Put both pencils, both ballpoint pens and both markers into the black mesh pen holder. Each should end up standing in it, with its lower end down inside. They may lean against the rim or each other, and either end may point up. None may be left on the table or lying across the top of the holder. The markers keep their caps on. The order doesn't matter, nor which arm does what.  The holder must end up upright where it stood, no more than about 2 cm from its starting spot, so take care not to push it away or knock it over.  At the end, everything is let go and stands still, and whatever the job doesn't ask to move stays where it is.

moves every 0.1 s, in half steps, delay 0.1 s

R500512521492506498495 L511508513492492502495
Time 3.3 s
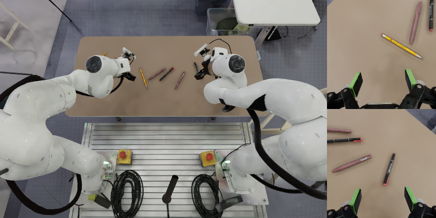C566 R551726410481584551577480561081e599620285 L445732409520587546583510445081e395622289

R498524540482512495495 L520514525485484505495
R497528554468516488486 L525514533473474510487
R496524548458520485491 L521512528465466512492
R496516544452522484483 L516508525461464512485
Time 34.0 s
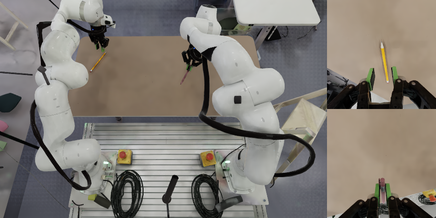C566 R536735417484595472587499450009e569638324 L395745462486595472588499453034e391668363

R563438455544510475491
R544464475528506484491
R538468478523506483491
R532476493518506485491
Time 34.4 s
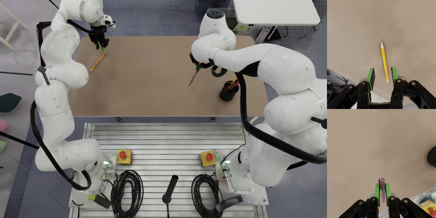C566 R547724409498600498584500445009e598623306 L395745462486595472588499453034e391668363

R542456475530508480491
R565446468538512473491
R575436458547512467491
R580444453542514467491
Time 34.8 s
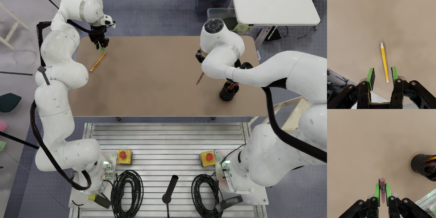C566 R555716406513598517580500441009e614622299 L395745462486595472588499453034e391668363

R580452461541516464491
R578458457539516465491
R584460454539518465491
R590470452530520471491
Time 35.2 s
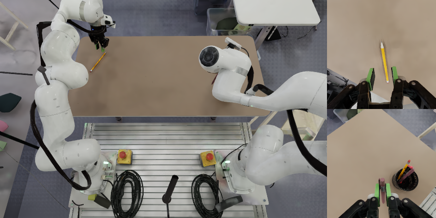C566 R574704395543579544573500431009e628625283 L395745462486595472588499453034e391668363

R586478450523520476491
R571486460512516486491e515516446
R556492467506514494491e510514455
R530498485501508498491
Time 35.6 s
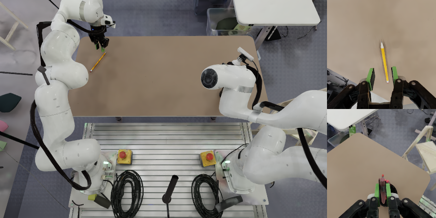C566 R590700386559565549563500423009e634629273 L395745462486595472588499453034e391668363

R507498495
hold
hold
hold
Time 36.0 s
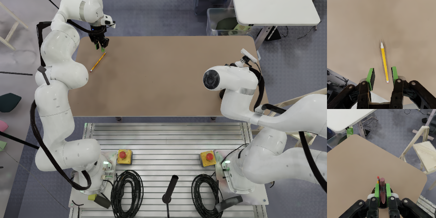C566 R591700384560564548562500422009e634630270 L395745462486595472588499453034e391668363

hold
hold
hold
hold
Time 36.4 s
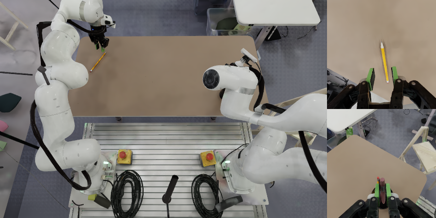C566 R592700384560564547562500421009e634629270 L395745462486595472588499453034e391668363

hold
R501520498 L500520500
R501540498 L501540498
R500564500 L501554498
R501570505 L501550498
R502570504 L500536500500500500494
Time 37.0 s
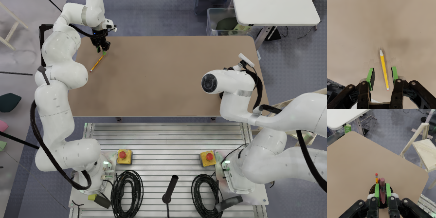C566 R592709384561564547561500421009e632628272 L395753461486595472588499453034e391669363

R501566503 L500528500500500500494
R499554502 L501516503502500501467
R499548502 L502510501502500501472
R501536503e474490508 L500502500499500502474
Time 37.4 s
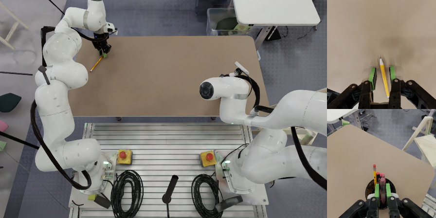C566 R592722384561564547561500421009e627625276 L396758461486595473588499453021e390670363

R501532503e477492508 L498504499499500502484
R501518503502500501519 L503478499500500500493
R497508501502500501519 L508454498500502500494
R499500502500498500518 L538422485500506500494
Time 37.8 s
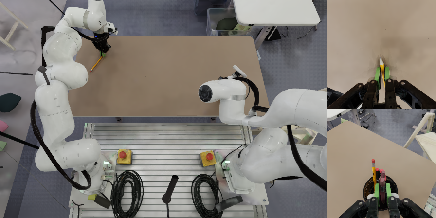C566 R592727384561564547561500421010e623624278 L396757461486595473588500453006e390669363

R499500502500498500510 L566412473499510502494
R484476488500494500500 L597426459502516501494
R467452477500488500500 L610444452504518498494
R481424477492492509500 L617462449508516493494
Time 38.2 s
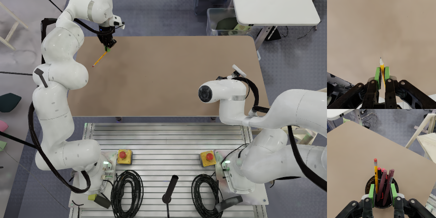C566 R591726384560564548562500422028e624624278 L409740457484595475584500446006e395660358

R504418489486500517500 L616466451512516491494
R552444530472494528500 L617468452517516487494
R586482551467486534500 L620466451520514486494
R599508564466474536505e551536476 L620468451523514481494
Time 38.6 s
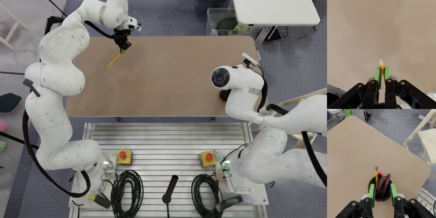C566 R591711383550575543566500425028e637631269 L435732446488598485576499435006e399645347

R583502557469464530505e539528492 L620468451522516478494
R574502552467464525519 L618468450523516476494
R579504555466464524516 L618466450523516476494
R573508553464462523528 L621466449521516475494
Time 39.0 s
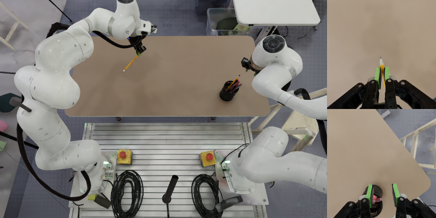C566 R614712396519594527583500444041e647638269 L464723435505600504567500426006e403633330

R571512552461462519520 L620466451519516474494
R571516550467466513526e496484592 L623464455519514474494
R570520551473472510517e485484591 L624464453519514474494
R557524542485486505514 L624464449518514473494
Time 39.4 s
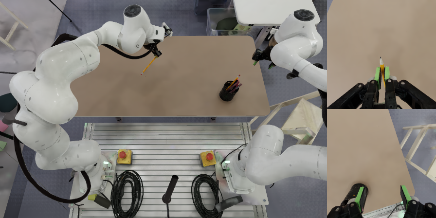C566 R628715405503600507594500465068e651638283 L487716426522596516559500420006e406628320

R546524536491496504505 L623466450518514473494
R521514516 L622466452518514473494
R507504504 L625464451517514470494
R495496497 L624462453515516469494
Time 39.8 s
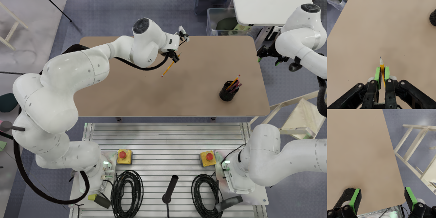C566 R638719412500600500596500471081e650637294 L517707414546585526550500413006e409627314

L626464452514516471494
L628464453512516470494
L628462453512516470494
L628466453510518471494
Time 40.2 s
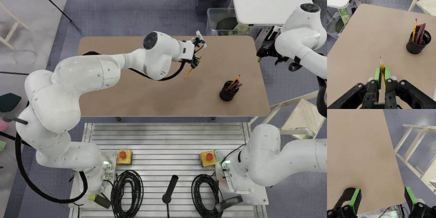C566 R638719412500600500596500471081e650637293 L540700405563572529541500409006e412629317

L630468450509518473494
L630472454508518477494
L628476453506516481494
L618482459502514488494
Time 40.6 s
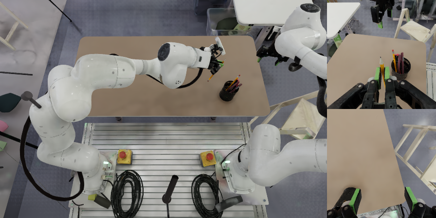C566 R638719412500600500596500471081e650637293 L570693393580555523528500404006e421637328

L606488464502512492494
L581494475502508497494
L566496478501506498494
L533498491
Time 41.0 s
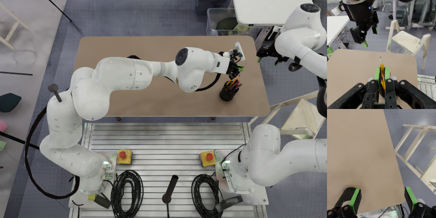C566 R638719412500600500596500471081e650637293 L590692385585550518520500402006e433644332

L512496500
L500500504
hold
L504498498
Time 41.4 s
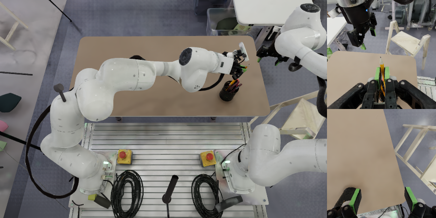C566 R638719412500600500596500471081e650637293 L592692385585550517520500402006e436646332

hold
hold
hold
hold
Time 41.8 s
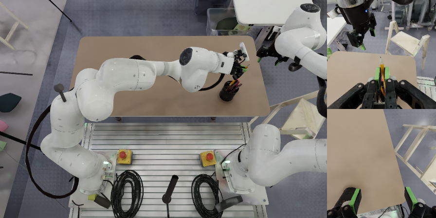C566 R638719412500600500596500471081e650637293 L592691385585550517519500402006e436646332

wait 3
L500520500
L500538500
L500562500
L498568499
L498568499
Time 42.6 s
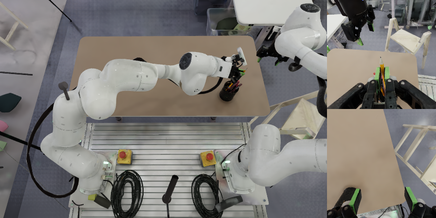C566 R638719412500600500596500471081e650637293 L593701385585550517519500402006e437649334

L497562501
L499552502
L499546502
L498534499
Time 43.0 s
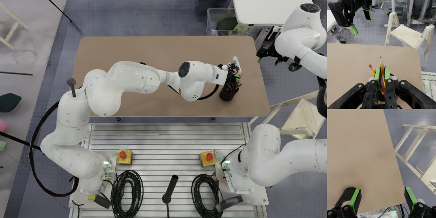C566 R638719412500600500596500471081e650637293 L593714385585550517519500402006e440654338

L498528499
L498514499500500500522
L500506500500500500522
L500500500500500500521
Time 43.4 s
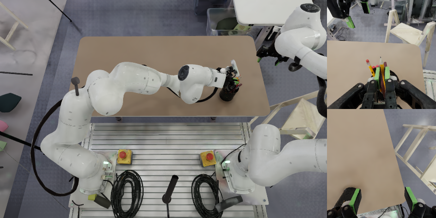C566 R638719412500600500596500471081e650637293 L593719385585550517519500402006e441657339

L500500500500500500513
L483484497
L466468495
L441448490499498509505
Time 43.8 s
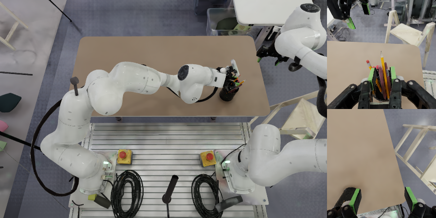C566 R638719412500600500596500471081e650637293 L591717385585550517519500402028e439655338

L435442486497500517505
L440436484496500519539
L449442489496500516535
L462460494497500510540
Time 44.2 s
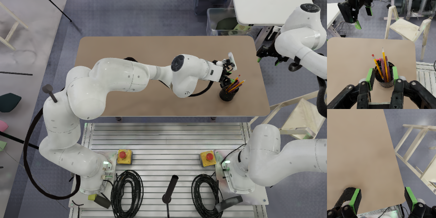C566 R638719412500600500596500471081e650637293 L580704382580558516520500402039e429642331

L474464492497502505537
L486482497499500502528
L491498499499500502519
L498506496500500500511
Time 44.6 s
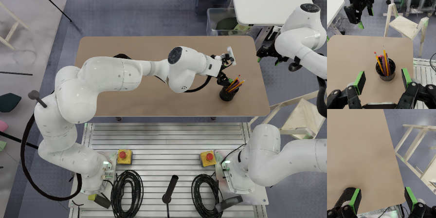C566 R638719412500600500596500471081e650637293 L575697382578561515519500402075e424637327

hold
hold
hold
hold
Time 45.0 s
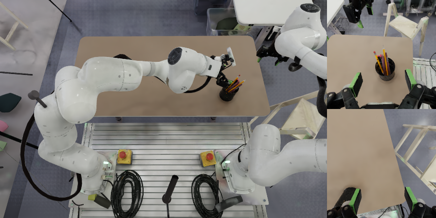C566 R638719412500600500596500471081e650637293 L575698381578561515519500402081e424637327

hold
hold
hold
hold
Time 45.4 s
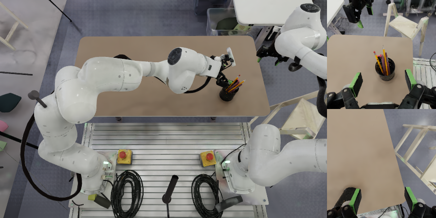C566 R638719412500600500596500471081e650637293 L575698381578561515519500402081e424637327

hold
hold
hold
hold
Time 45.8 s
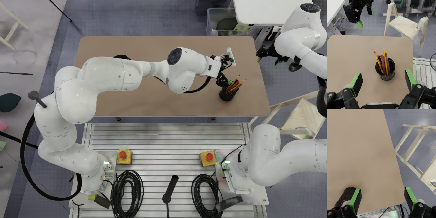C566 R638719412500600500596500471081e650637293 L575698381578561515519500402081e424637327

hold
hold
hold
hold
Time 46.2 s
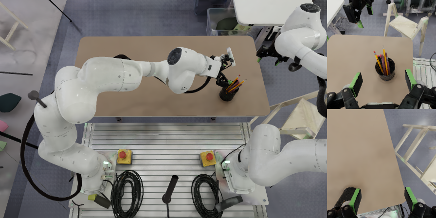C566 R638719412500600500596500471081e650637293 L575698381578561515519500402081e424637327

hold
hold
hold
hold
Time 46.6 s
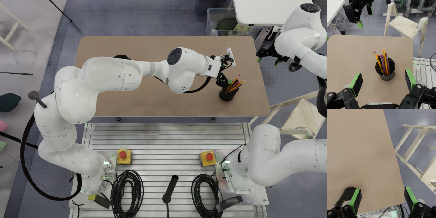C566 R638719412500600500596500471081e650637293 L575698381578561515519500402081e424637327

done
